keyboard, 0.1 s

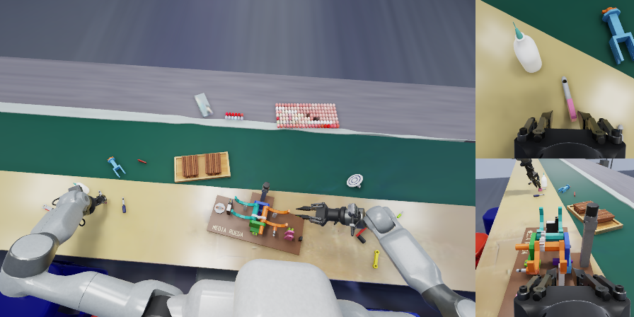R 264 1093 294, -83 52 21, 25 0 97, 26. L -635 1223 378, -17 92 34, 89 0 45, 42. Camera 1256, 1 90 45, 100 -1 0

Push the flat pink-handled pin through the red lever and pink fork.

L> f1 w1 z2
